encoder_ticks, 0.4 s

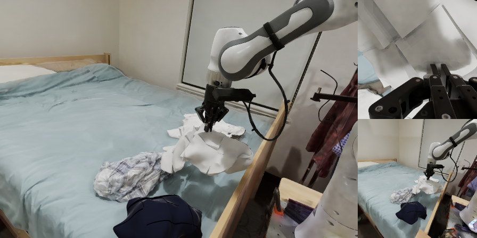R joints -1 -13 -9 -146 -2 134 28, 433 -76 274, 1 1 -100, 57 82 1, 9. Camera 196 563 608, 45 -79 -42, -83 -54 12
2035,1905,1945,388,2022,3577,2364,9

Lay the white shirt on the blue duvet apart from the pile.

2037,2008,1941,368,2033,3689,2367,0
